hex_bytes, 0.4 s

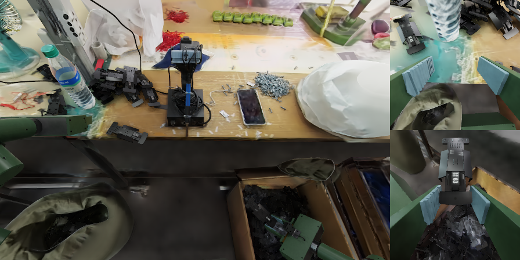R 330 785 62, -51 71 49, 68 -1 73, 43. L -343 472 314, 0 77 64, 100 -2 2, 70. Camera 1267, 3 85 52, 100 -4 0

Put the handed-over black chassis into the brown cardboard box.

2C794F8AE5FB7F6A07D319A24DD905A7F9084322E9
